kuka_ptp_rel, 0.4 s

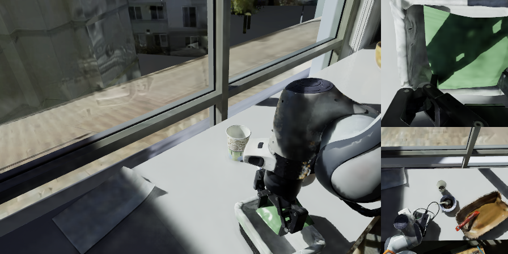R joints 53 6 -32 -150 13 159 -50, 422 150 116, 5 7 -100, -84 54 0, 78. Camera 333 551 649, 51 -65 -56, -81 -58 -6

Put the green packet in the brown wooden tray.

GRIP(59.6)
